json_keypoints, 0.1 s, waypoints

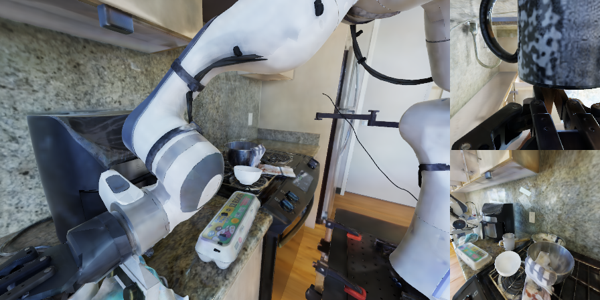R 477 586 182, 8 99 -11, -100 8 3, 19. Camera 218 524 385, 53 -81 -26, -84 -55 1
{"arm": {"points": [467.3, 466.8, 195.6, 496.5, 584.1, 181.6, 457.4, 587.4, 183.0]}}

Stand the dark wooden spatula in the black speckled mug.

{"arm": {"points": [466.3, 466.1, 187.3, 486.0, 584.2, 174.5, 466.1, 586.0, 175.3]}}
